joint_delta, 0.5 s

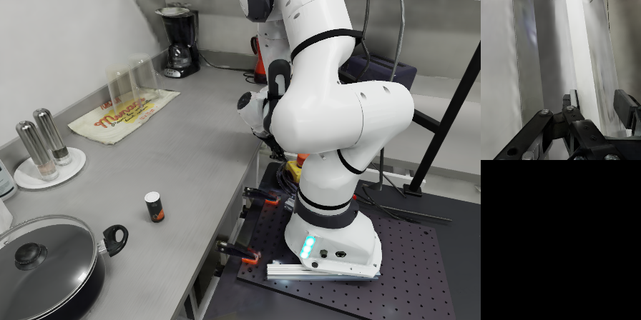R joints -54 47 -10 -121 -77 152 28, 478 146 -47, 33 -46 -82, -89 14 -43, 41. Camera -485 25 682, 74 25 -62, 32 -95 0

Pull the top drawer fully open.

R492503503503501511497501
